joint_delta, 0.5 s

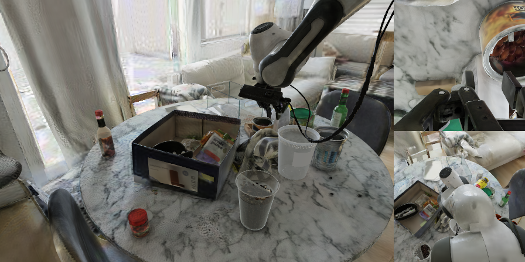R joints -14 30 -1 -106 -32 141 91, 629 -232 101, 3 -36 -93, 99 13 -2, 35. Camera 120 519 491, 71 -53 -46, -62 -79 -3

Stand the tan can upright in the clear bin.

R506547487505484549524499
